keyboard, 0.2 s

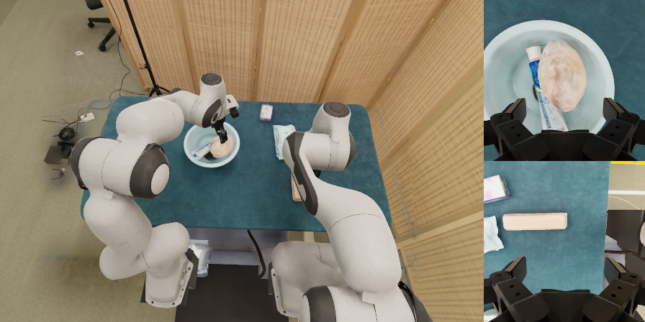R 260 892 439, 1 100 -4, -5 -4 -100, 85. L -82 1007 660, 1 100 0, 46 -1 -89, 85. Camera 1196, 2 89 46, 100 -2 0

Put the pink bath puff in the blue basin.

esc
